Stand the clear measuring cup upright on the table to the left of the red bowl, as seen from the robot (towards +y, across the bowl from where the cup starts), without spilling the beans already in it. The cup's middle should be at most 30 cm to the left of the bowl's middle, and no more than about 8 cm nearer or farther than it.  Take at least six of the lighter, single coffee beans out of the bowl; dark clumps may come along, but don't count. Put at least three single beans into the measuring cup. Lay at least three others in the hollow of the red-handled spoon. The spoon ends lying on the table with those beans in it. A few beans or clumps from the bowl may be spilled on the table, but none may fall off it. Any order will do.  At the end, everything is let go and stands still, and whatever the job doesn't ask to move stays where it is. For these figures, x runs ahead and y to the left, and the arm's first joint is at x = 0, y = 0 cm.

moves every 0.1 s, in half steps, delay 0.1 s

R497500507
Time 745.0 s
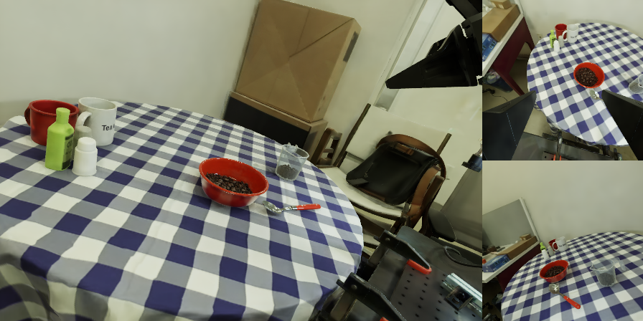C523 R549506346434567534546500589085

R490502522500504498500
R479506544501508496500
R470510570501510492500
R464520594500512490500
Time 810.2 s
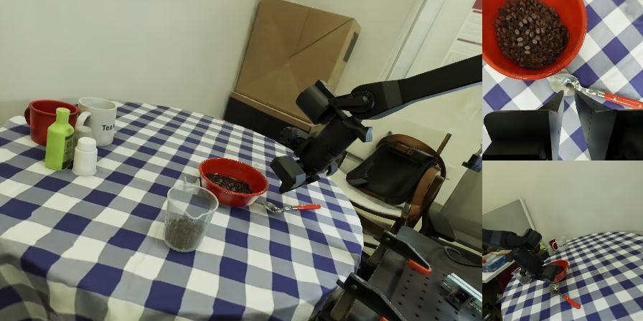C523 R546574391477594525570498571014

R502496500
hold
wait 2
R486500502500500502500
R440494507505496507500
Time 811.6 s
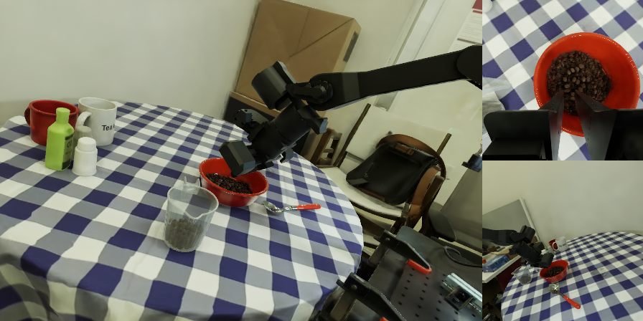C523 R518572390466589531565498576014

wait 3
R495508505
R493522507
R491528506
R491528508
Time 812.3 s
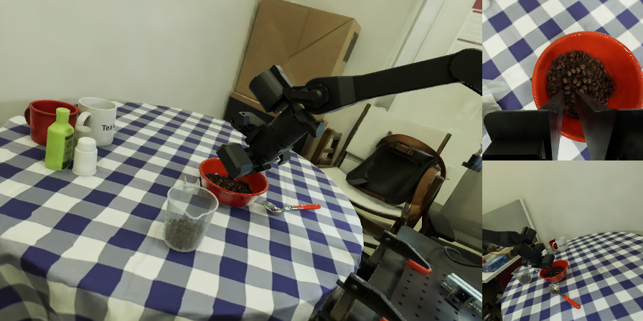C523 R517574390466589531565498576014

R491518508
R493518507
R491522508
R490528510
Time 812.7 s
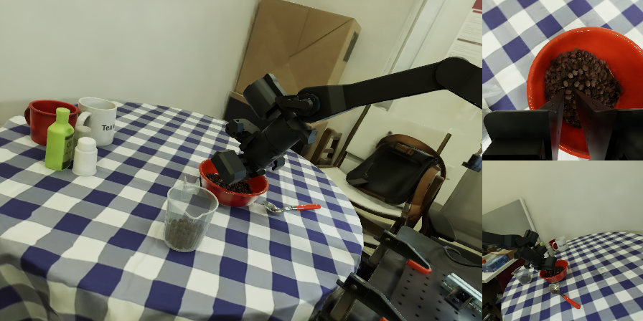C523 R515578391466589531565498576014

R491530508
R495518505
R496508503
R498504502
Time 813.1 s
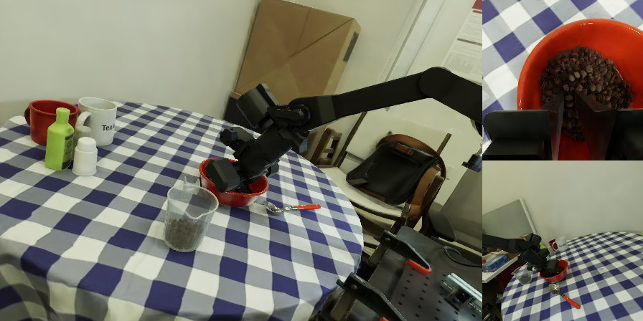C523 R514583393466589531565498576014

R500508500
R500508500
R500506498
R502504500
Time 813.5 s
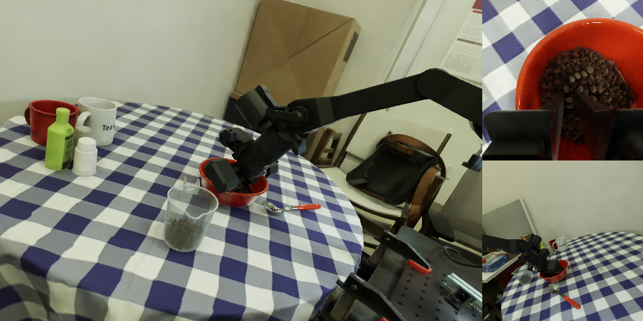C523 R514584393466589531565498576014

R502504500500498500495
R500502500500498500495
R500500498500500500495
R500502500500500498495
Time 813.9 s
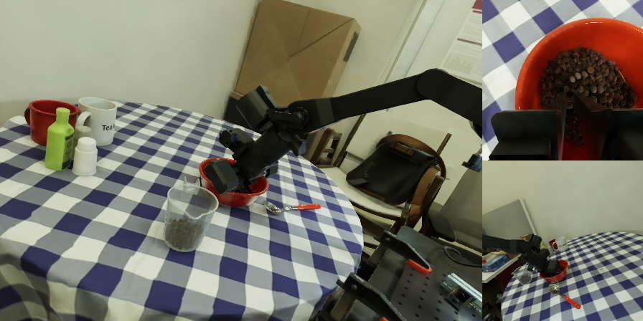C523 R513584393465588531564498577007

R502502500500500498495
R500500500500500500495
R500500500500500500509
hold
